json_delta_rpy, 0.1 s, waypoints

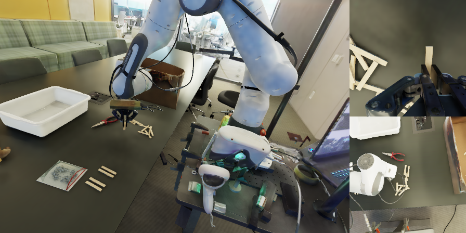R 554 26 56, 0 1 -100, 85 53 0, 9. Camera 89 662 599, 25 -82 -51, -91 -38 16

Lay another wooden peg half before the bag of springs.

{"arm": {"position": {"x": -3.1, "y": 9.3, "z": 10.7}, "rotation": {"roll": -0.1, "pitch": 0.2, "yaw": -0.2}, "grip": 0.00}}
